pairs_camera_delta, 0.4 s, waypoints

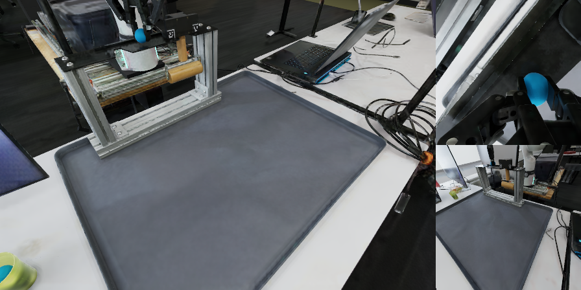R -189 -275 528, -3 69 72, 99 14 -9, 26. Camera 487, 1 -69 -72

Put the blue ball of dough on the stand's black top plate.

position x=-2 y=-1 z=+8 rotation rx=-0.1 ry=+0.0 rz=-1.4 grip=-26
